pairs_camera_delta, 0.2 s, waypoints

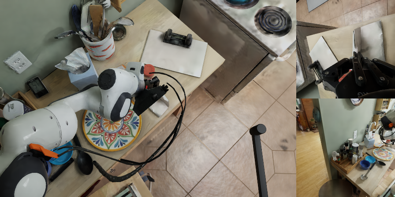R 29 -37 1088, 47 7 88, -72 61 34, 8. Camera 1115, 1 -30 -95

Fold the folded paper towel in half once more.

position x=+4 y=-8 z=-4 rotation rx=+0.3 ry=+1.5 rz=-0.1 grip=-8
